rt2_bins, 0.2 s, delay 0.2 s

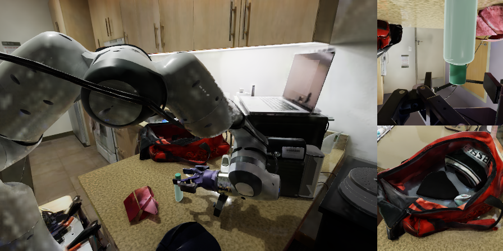R 464 -41 111, -33 93 -18, -94 -33 0, 71. Camera 93 -515 530, 63 70 -33, 74 -67 -2

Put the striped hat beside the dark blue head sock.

0 137 137 144 99 132 112 50
